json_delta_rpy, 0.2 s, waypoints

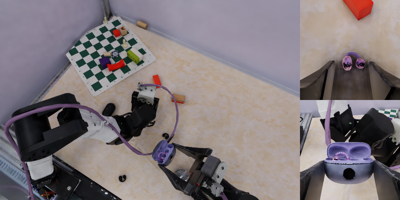R 230 -22 209, 10 99 11, 99 -10 -1, 65. L 414 150 19, 89 19 -41, 20 -98 0, 46. Camera 142 -5 753, 35 19 -92, 49 -87 1

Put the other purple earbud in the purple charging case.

{"right": {"position": {"x": 0.7, "y": -0.1, "z": 0.2}, "rotation": {"roll": 0.0, "pitch": -0.1, "yaw": 0.0}, "grip": 0.27}, "left": {"position": {"x": 1.2, "y": -2.5, "z": 0.5}, "rotation": {"roll": 0.2, "pitch": 0.7, "yaw": -0.5}}}
